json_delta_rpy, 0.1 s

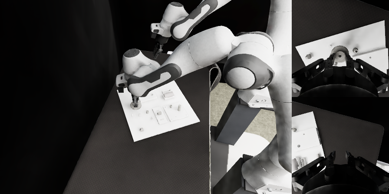R 626 -319 148, 29 10 -95, 32 -95 0, 33. L 642 50 84, -1 -1 -100, 32 -95 0, 31. Camera 407 676 890, 18 -63 -75, -96 -27 0

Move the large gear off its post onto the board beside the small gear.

{"left": {"position": {"x": 11.1, "y": -9.5, "z": -0.5}, "grip": 0.00}}
